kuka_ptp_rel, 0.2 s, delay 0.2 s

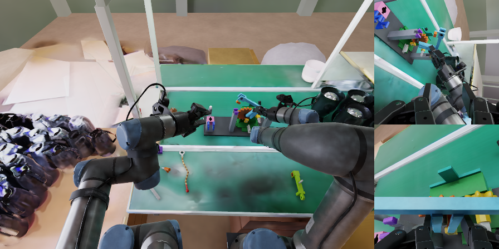R joints -100 -112 -118 7 118 15, 639 -360 180, 72 35 -60, -1 -86 -51, 37. L joints -81 -55 -137 -29 39 -53, 381 -49 409, 59 -70 -40, 20 -36 91, 40. Camera -85 -1 914, 65 2 -76, 3 -100 -1

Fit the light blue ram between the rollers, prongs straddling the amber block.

R: PTP_REL {A1 0.08, A2 0.02, A3 0.00, A4 -0.33, A5 -0.40, A6 -1.12}
R: GRIP(0.0)
